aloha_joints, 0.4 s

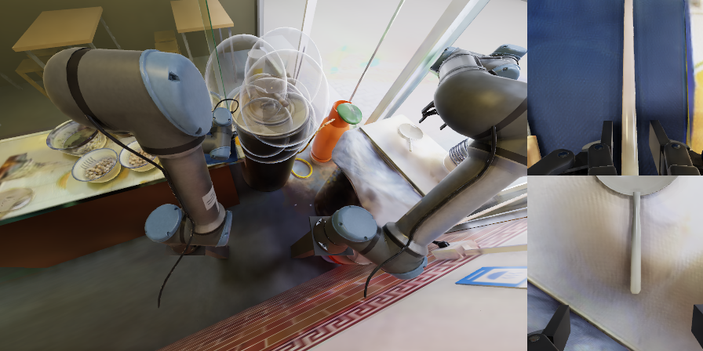R joints -127 -125 -64 -86 90 -8, 486 -836 185, -8 4 -100, -49 -87 0, 87. L joints -92 -105 -135 -5 101 -24, 499 201 41, 41 18 -90, 39 -92 -1, 29. Camera -134 -2 747, 50 -2 -86, 0 -100 2
[-1.612, -1.840, -2.358, -0.096, 1.769, -0.419, 0.33, -2.209, -2.185, -1.112, -1.501, 1.564, -0.140, 1.00]

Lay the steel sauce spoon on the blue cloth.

[-1.581, -1.565, -2.271, -0.521, 1.739, -0.443, 0.59, -2.209, -2.185, -1.112, -1.501, 1.564, -0.140, 1.00]
